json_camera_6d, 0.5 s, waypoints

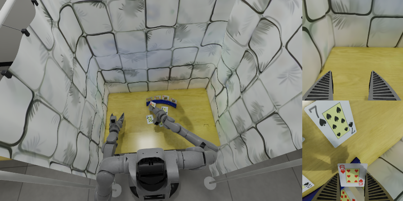R 14 55 1558, -35 -34 87, -82 -35 -46, 60. L -291 123 1484, -5 -50 86, 100 -8 1, 89. Camera 1447, -3 -49 -87
{"right": {"position": [0.014, 0.055, 1.558], "rotation": [-0.462, 0.873, 0.155, -0.816, -0.349, -0.460], "gripper": 0.060}, "left": {"position": [-0.291, 0.123, 1.484], "rotation": [-0.062, -0.861, -0.506, 0.997, -0.076, 0.008], "gripper": 0.089}}

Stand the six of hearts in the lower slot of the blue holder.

{"right": {"position": [0.020, 0.062, 1.551], "rotation": [-0.850, 0.492, -0.188, -0.308, -0.755, -0.579], "gripper": 0.049}, "left": {"position": [-0.291, 0.123, 1.484], "rotation": [-0.062, -0.861, -0.506, 0.997, -0.076, 0.008], "gripper": 0.090}}
